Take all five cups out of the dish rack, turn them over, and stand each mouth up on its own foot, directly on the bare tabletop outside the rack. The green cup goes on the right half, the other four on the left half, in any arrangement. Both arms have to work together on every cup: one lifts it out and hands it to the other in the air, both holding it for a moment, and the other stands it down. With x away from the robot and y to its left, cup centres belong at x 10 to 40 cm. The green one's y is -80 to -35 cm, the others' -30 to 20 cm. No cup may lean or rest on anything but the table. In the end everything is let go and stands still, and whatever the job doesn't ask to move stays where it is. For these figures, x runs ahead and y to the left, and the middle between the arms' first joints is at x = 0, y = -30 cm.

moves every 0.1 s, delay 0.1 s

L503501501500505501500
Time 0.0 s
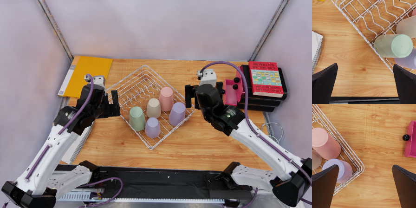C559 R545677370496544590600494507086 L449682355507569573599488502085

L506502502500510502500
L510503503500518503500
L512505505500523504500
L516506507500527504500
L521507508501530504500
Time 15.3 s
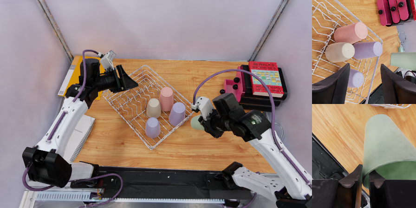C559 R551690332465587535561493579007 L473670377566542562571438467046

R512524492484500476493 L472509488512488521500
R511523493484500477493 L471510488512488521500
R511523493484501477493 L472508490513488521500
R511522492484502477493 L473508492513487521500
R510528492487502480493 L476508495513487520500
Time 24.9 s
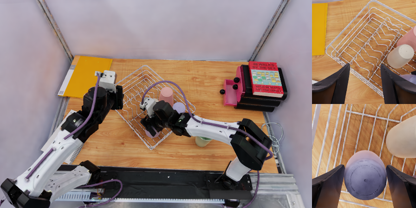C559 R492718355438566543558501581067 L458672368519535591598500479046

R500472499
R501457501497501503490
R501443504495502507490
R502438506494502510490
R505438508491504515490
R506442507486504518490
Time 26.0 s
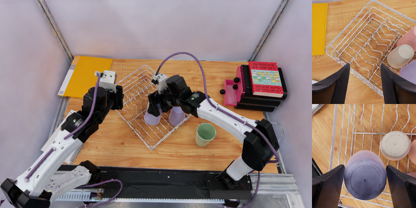C559 R496689367425556536562540568066 L458672368519535591598500479046

R506442513481503525490
R505449512480502524490
R504453512479502523490
R503459513478502523490
R504462513479502523490
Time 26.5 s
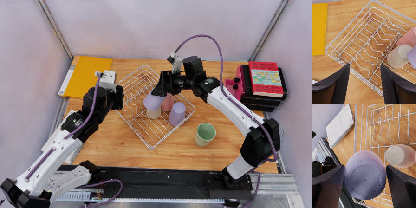C559 R500675376416543533555565553066 L458672368519535591598500479046

R504467515480502524490 L506499500502504499500
R504469517481502525490 L512499500504508498500
R504474519483502525490 L523499501507513496500
R505481520483502525490 L532495501510518495500
R505489518483502525490 L541489501512521493500
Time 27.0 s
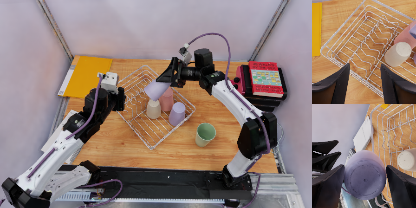C559 R505669386409526533536589528066 L463675368529534590595499470046

R505497517482502525490 L547484501514523492500
R504498515482503524490 L553483501515525491500
R503494513484503524490 L553485502515525491500
R501488507489502519490 L540486502512519493500
R501486505492501517490 L536484500512517493500
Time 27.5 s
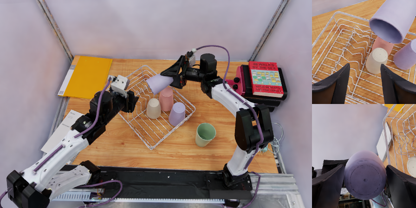C559 R507674392407513535516598506066 L477676369551524583586496449046

R501487504493501515490 L532481499512515493500
R502492505493501514490 L532484498511515494500
R503496505492502511490 L526488499509513495500
R502496503495501508490 L523489499509512495500
R501493501497500505490 L519489498509512495500
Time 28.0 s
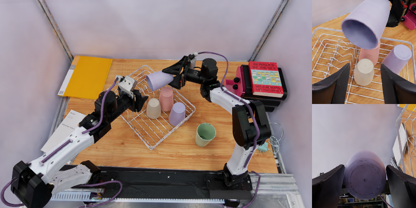C559 R507673394407503537503600497066 L486674370563515576577495437046

R501492501500500503490 L517489498509511496500
R500495501 L516490498508511496500
R500497500 L515490498508510496500
R500497500 L513491498508512496500
L512492498509513495500
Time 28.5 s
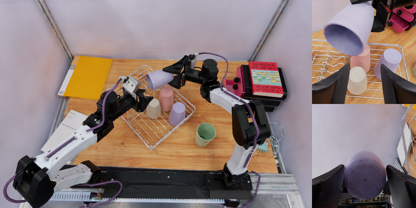C559 R507671394407501537500600497066 L493673369574508567568496426046

L508491499508510496500
L506491499507507497500
L504490498506505498500
L502491499505503498500
L501493500504502499500
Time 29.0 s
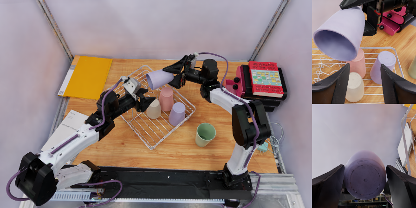C559 R507671394407501537500600497066 L494673369578504562562497422046

L500494501503501499500
L499496501
L499498501
hold
hold
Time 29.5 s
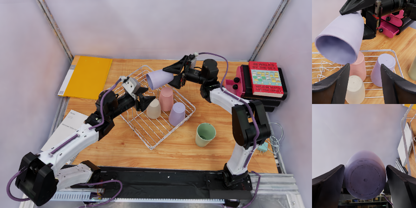C559 R507671394407501537500600497066 L494671369579501562562499421046

hold
hold
R489499492500497500490 L498505498500503501500
R478499484500494500490 L496508497499507501500
R468499476500491500490 L496507497500506501500
R461500470500489500490 L499503496500505500500
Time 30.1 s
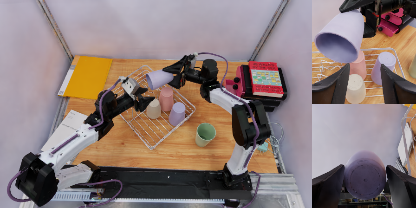C559 R505671392406501535500600497066 L492673370580502560560498420046

R466500473500490500490 L503500495500504500500
R476499480500493500490 L503498496
R488500490500496500490 L502498497500502500460
R493500495 L502498498500501500460
R494499496 L501498499500500500466
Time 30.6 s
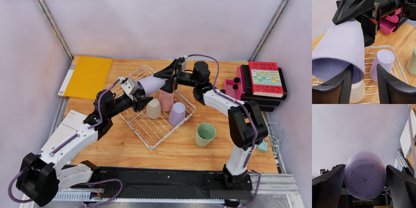C559 R498671385403501526500600497067 L493673369582502558558499418007

R494500497 L502498498500501499493
R494499497 L501499499499500499494
R494499498 L500498499499500499494
R494499497 L501499499
R495499497
R495500497
R495499497
R495499497500499500519
R496499497500499500519
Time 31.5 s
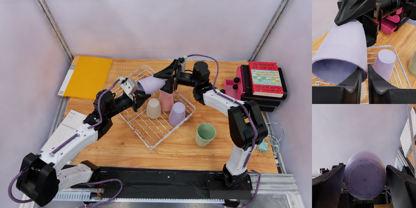C559 R497671385403501526500600496067 L492673369582502558558499418006

R496499497500499500519
R502500502
R509501508500503500500
R509501508500503500500
R508501507
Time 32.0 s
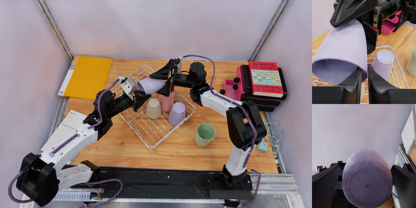C559 R494671383403501523500600497084 L493673369582502558558497418006

R517501513500505500500 L486499494501500502494
R524502518500507499500 L473499487499500504494
R520502514500506499500 L473499487499500504494
R520504509504505494500 L466502486494499510494
R518507502507503488500 L464511487488499516494
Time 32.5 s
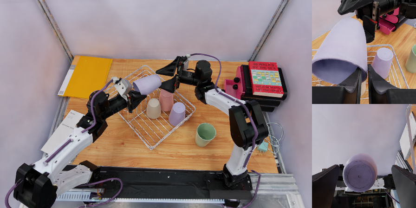C559 R501672389405503530502600497084 L485670365582504558558499418006

R516509496510501483500 L459517491482498523494
R515504491513499480500 L457513493481498525494
R514500484516497479500 L457515490480499526494
R512501480517497478500 L456522488477500527494
R514507478516497477500 L453528487475500527494
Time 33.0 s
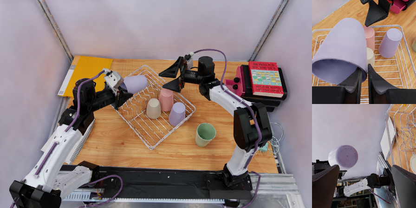C559 R506676388407518531521597509084 L471667365574530560562501422006

R515512478515497476500 L452527484474500527494
R516514478514497475500 L452524482475500526494
R516513477515496475500 L452521480475501526494
R516512476515496476500 L451520480476500526494
R516511476515496476500 L449519480476499527494
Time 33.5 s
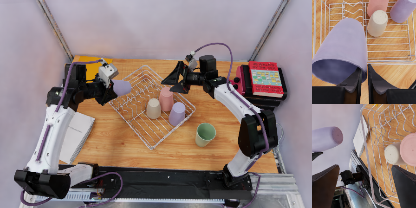C559 R512682384414538534547585523084 L455670365559563550565500424006

R514510475515496476500 L451523479476499527494
R513510475515495476500 L453525479476498527494
R513510475515495476500 L459532480476498527494
R514511476515495476500 L464536481476498527494
R515512476515496476500 L472538483477498527494
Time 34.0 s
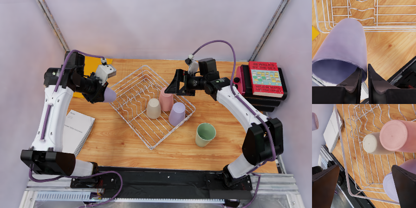C559 R517687379425554539566565538084 L441677363536587533567501426006

R516515476514496475500 L478537485478497527494
R517519475513496475500 L484537486479497527494
R519522475512496474500 L485538487478495527494
R517522478510497476500 L485544486481495523494
R516519481509497479500 L485549486484495519494
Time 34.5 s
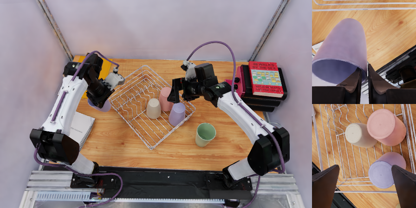C559 R521691373441565547579536550084 L438692361508599511566503425006

R514515483508498481500 L486550486487495516494
R513514484508498482500 L489546492493496511494
R512512484507498484500 L492542497496497508494
R511511485506498486500 L492537498498498505494
R510510487505498488500 L493530499499498504494
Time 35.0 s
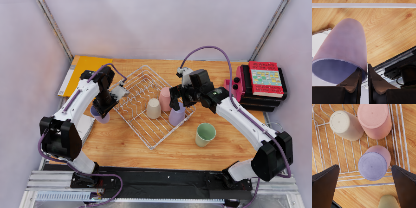C559 R524694370451570552582517554084 L437708359500600504568503426006

R509508488504499490500 L494524498499499503494
R507508488503498491500 L494520497498499503494
R506507487502498492500 L494517495497499503494
R506507487502498493500 L493515494496499504494
R506507487502498493500 L493515492496499504494
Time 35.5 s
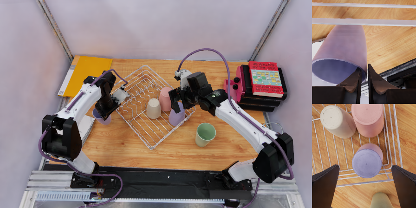C559 R525695370456571555583509555084 L437714360500600507568505427006

R506507487501498494500 L493515491495499504494
R505507487501498494500 L493515491495499504494
R505507487501498494500 L493514491495499504494
R504507487501498495500 L493512491495499504494
R504506487500499496500 L492509490495499504494
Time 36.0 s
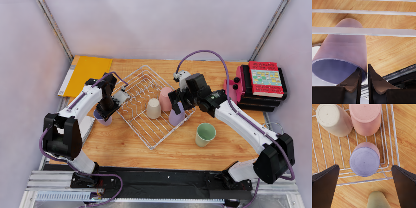C559 R526695370459571557583504556084 L437717361500600507568505427006

R503505488 L492506490495499504494
R503505489 L492505489495499504494
R502505488 L492505488494499504494
R502504490 L492505488494499504494
R502503493 L493504489494499504494
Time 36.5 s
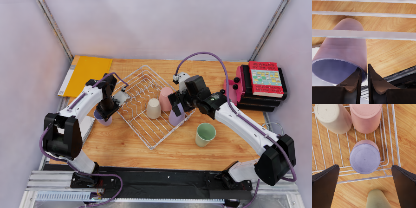C559 R527696367460572556583502556084 L437718361499600507568506427006

R501502498 L494503491496499503494
R501502499 L496502492496499502494
L497500494
L499499497
hold
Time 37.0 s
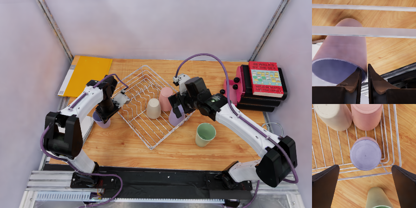C559 R527696367460573556583501556084 L435719358497600503568504427006

hold
L501499502
L501499502
L501499502
L501499502
L501499502
L501499502
L501499502
L501499502
L501499502
L501499502
L501499502
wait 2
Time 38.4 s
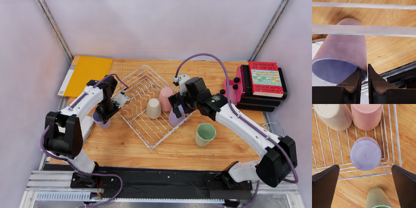C559 R527697367460573556583501556084 L435719358496600503568504427006

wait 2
R496513508 L500502501
R493526515 L500504502
R491538518 L499505503
R489545521 L500507504
R491531518 L500506504
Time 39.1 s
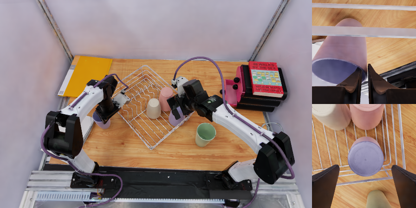C559 R526707368462575554582501557084 L435720358496600502568504427006

R492521516504500503500 L500506504
R493515514505500504500 L500507504
R494510512504500504500 L499506503
R496507510502500503500 L499505502
R496501510502500503492 L499504501501500500528
